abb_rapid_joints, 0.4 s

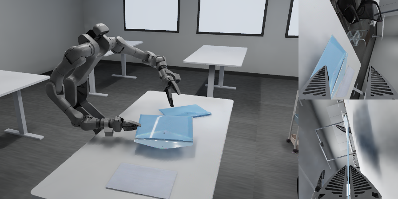R joints -100 1 16 -110 103 -34 24, 386 -223 93, 97 23 0, -6 25 -97, 5. L joints 1 51 61 -126 -158 -19 43, 576 -77 242, 53 -64 -56, 42 -38 83, 118. Camera 982 -1666 838, -32 88 -34, 94 34 0
T_ROB_R: MoveAbsJ [-100.0,0.7,16.2,-110.5,102.9,-33.7,23.9], vmax, fine, tool0;
T_ROB_R: g_MoveTo 5.0;
T_ROB_L: MoveAbsJ [1.3,51.1,61.0,-125.9,-157.7,-18.6,43.4], vmax, fine, tool0;
T_ROB_L: g_MoveTo 118.4;

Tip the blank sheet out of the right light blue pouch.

T_ROB_R: MoveAbsJ [-92.2,-7.2,14.2,-108.3,98.7,-37.7,20.5], vmax, fine, tool0;
T_ROB_R: g_MoveTo 0.0;
T_ROB_L: MoveAbsJ [7.2,62.3,55.8,-129.5,-161.2,-13.7,40.2], vmax, fine, tool0;
T_ROB_L: g_MoveTo 120.0;
